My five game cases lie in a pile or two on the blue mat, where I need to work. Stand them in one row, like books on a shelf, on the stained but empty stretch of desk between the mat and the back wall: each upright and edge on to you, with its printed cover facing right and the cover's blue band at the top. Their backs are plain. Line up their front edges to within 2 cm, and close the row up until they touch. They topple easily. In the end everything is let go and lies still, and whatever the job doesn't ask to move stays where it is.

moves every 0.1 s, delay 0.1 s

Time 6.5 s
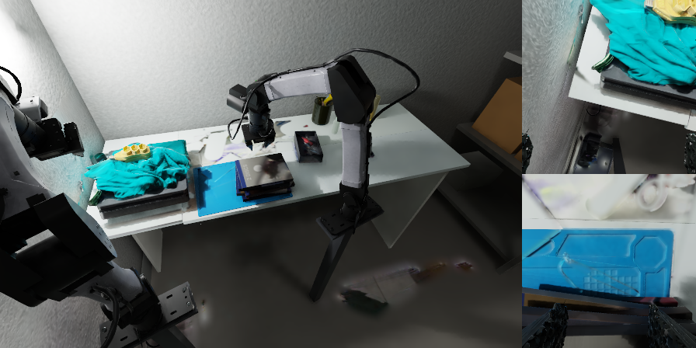C545 R495646425499597525597495523050 L389591349477588542588501548094

R495513499496498504500
R495511499496498504500
R495511499496498504500
R495511499496498504500
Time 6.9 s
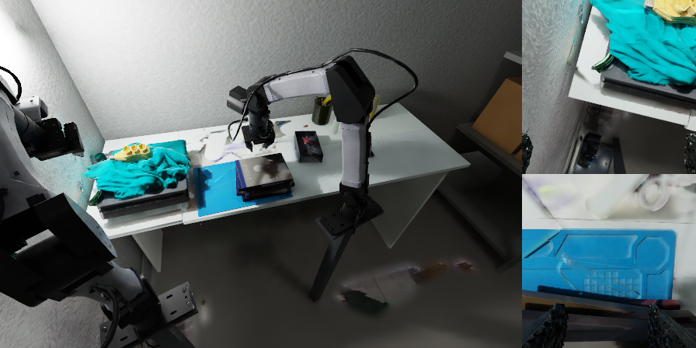C545 R495647425499597525597495523050 L389591349477588542588501548094

R495511499496498504500
R496509498497499503500
R497506498498499503500
R497502499
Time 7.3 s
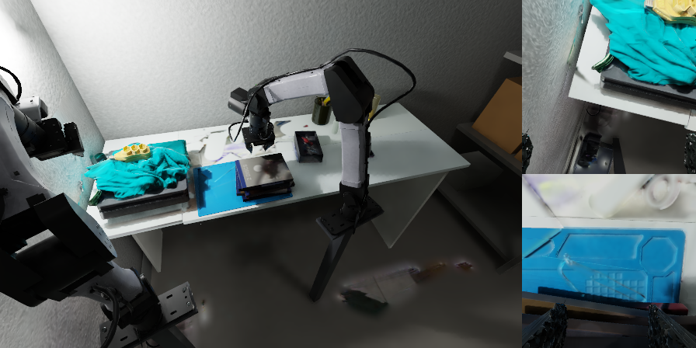C545 R494649425496597522597498524050 L389591349477588542588501548094

hold
R499498500
R501498500
R501498500
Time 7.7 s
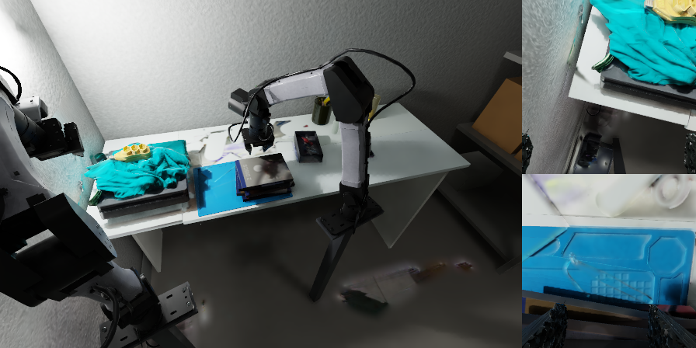C545 R494650424495598521597500525050 L389591349477588542588501548094

R501498500
R501498500
R501498500
R501498500
R501498500
R501498500
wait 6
R503500492497500499500
R505502483493500498500
R507503473488500497500
R509504465484500496500
R510503462483501496500
R509502460483501496500
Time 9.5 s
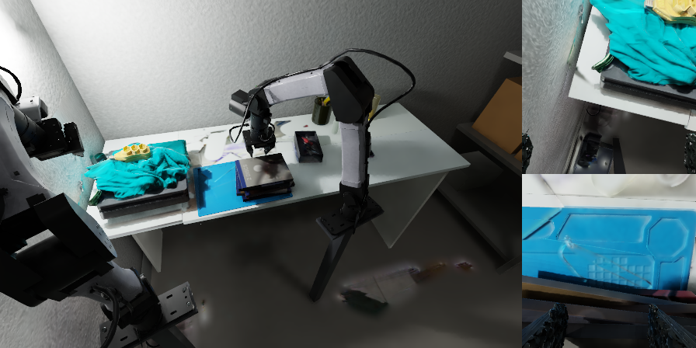C545 R495651421497599514597500525050 L389591349477588542588501548094

R508501465485500496500
R507500471488500497500
R505499479491500497500
R504499483493500498500
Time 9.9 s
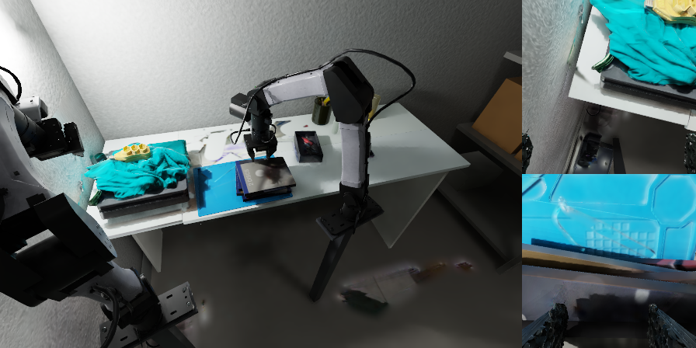C545 R497651415499600505597500525050 L389591349477588542588501548094

R503499485494500498500
R502499486495500498500
R501481489499500499500
R500463494504500501500
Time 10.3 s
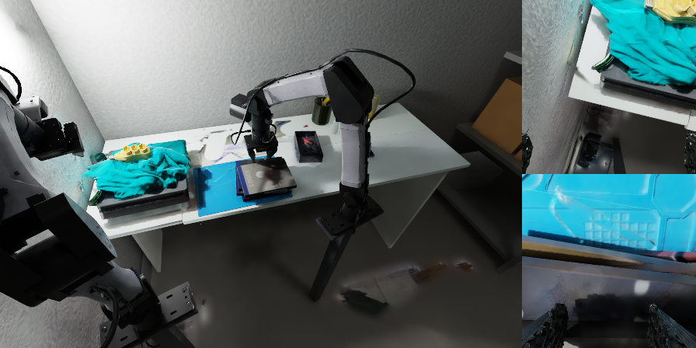C545 R498651413500600503597499524050 L389591349477588542588501548094

R500456492509494499500
R501456489513488497500
R506471485515484492500
R510483485516482489500
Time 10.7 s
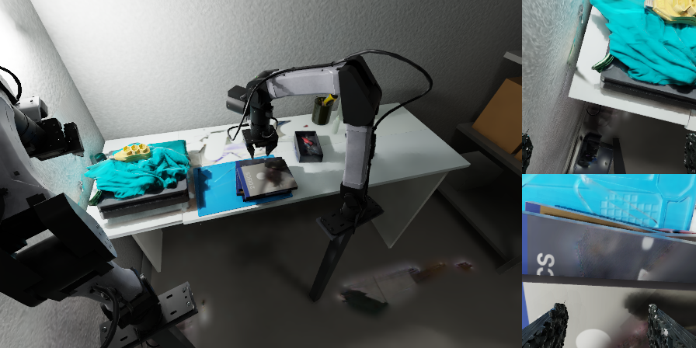C545 R496640407499600508595499531050 L389591349477588542588501548094

R511491488518481488500
R512496489519480488500
R514500489519480487500
R513500490519480487500
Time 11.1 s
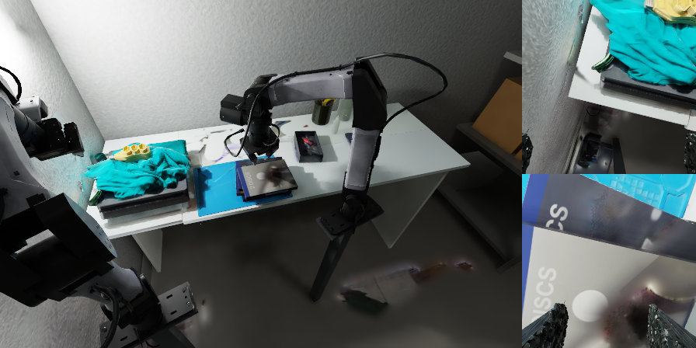C545 R498638399504598521586486549050 L389591349477588542588501548094

R511499492520480488500
R510497492520480489500
R510497492521480489500
R509496492521480490500
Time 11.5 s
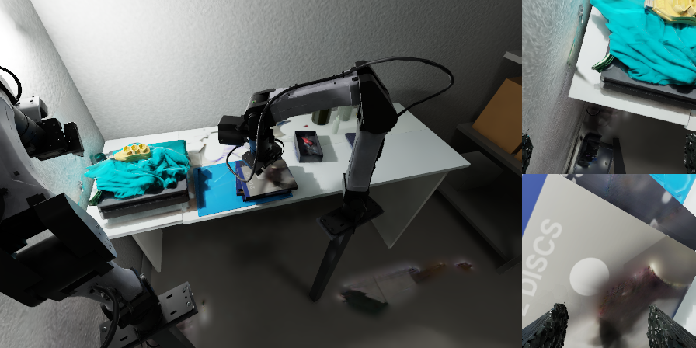C545 R500639392508593536572470563050 L389591349477588542588501548094

R509496492521480489500
R508495492521480490500
R508494492521480490500
R508494492521480489500
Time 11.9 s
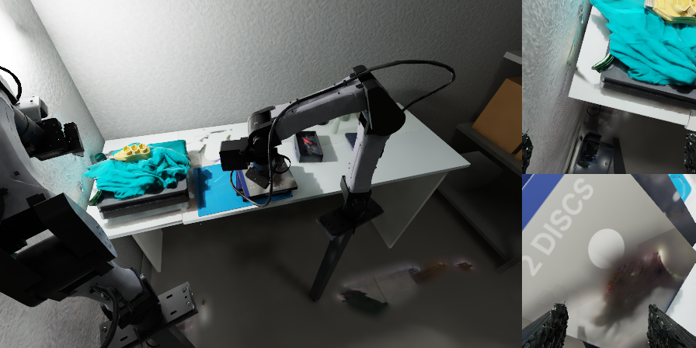C545 R502640384506586551554454571050 L389591349477588542588501548094

R508494492521480489500
R507494492521480489500
R508495492522479489500
R507496492522479488500
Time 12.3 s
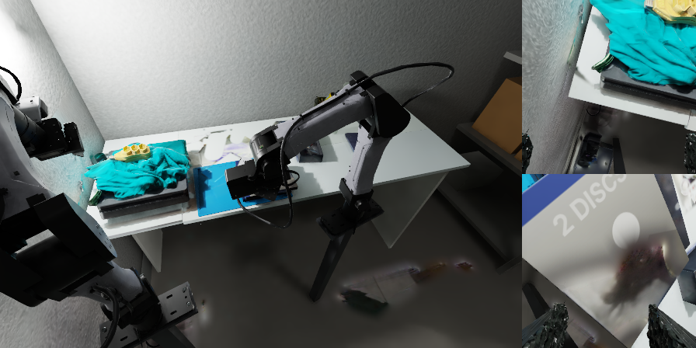C545 R504639377500578563534441573050 L389591349477588542588501548094

R507498492523479488500
R505499492523480488500
R505505495523480487500
R504509498523479488500
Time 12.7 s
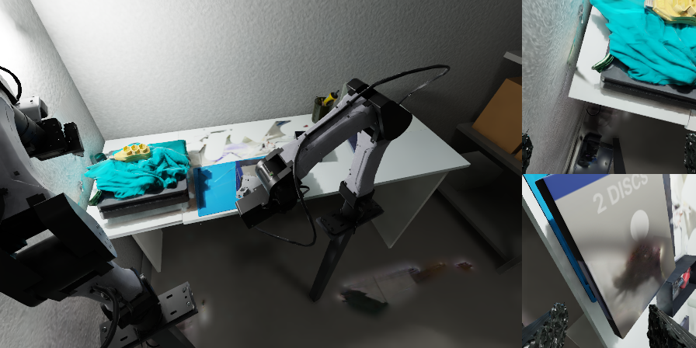C545 R506640371491568572514429569050 L389591349477588542588501548094

R503514504522481489500
R499515506519482491500
R493514505516485495500
R488511505512489498500
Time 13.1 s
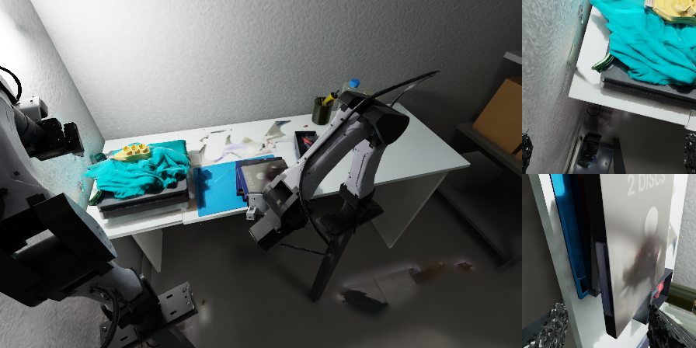C545 R509645370487558580494419558050 L389591349477588542588501548094

R485508506509492500500
R485507507508494500500
R486507509507495500500
R488507510507495500500
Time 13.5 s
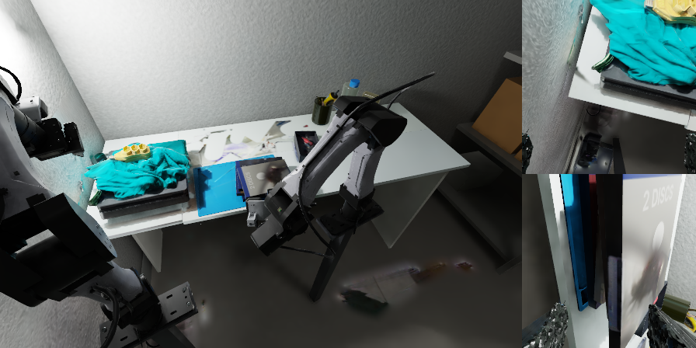C545 R507648370482556581489417555050 L389591349477588542588501548094

R488507511507496500500
R490505510507496500500
R491503508507497500500
R493502507507497500500
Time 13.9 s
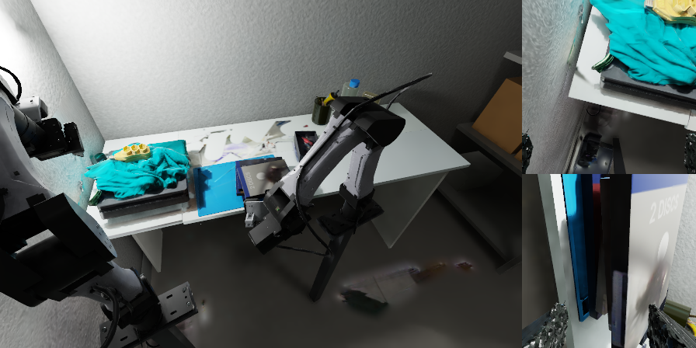C545 R506649371480556581489417555050 L389591349477588542588501548094

R494501507507498500500
R494500507507498500500
R495500507507498499500
R496500506506498500500
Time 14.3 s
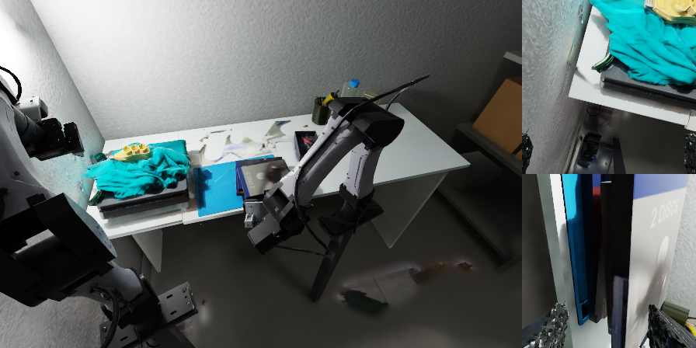C545 R505650372480554582488416553050 L389591349477588542588501548094

R497499504504498500500
R498499502
hold
hold
